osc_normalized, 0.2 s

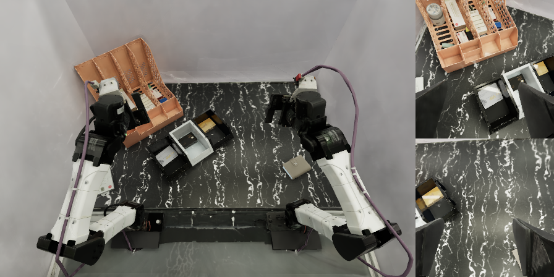R 301 -231 334, 90 7 -43, 2 -99 -11, 92. L 282 285 349, 89 17 -43, 24 -96 13, 92. Camera -182 10 962, 51 1 -86, 0 -100 -2

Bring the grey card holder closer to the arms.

[-0.030, -0.030, -0.057, -0.087, 0.049, 0.137, -1.00, 0.000, 0.000, 0.000, 0.000, 0.000, 0.000, -1.00]
